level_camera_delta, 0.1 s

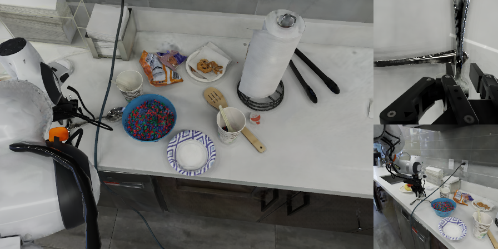R -412 842 449, 0 100 -3, -98 -1 -22, 28. Camera 873, -1 89 46, 100 1 0

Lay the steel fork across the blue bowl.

R500517507504499499500
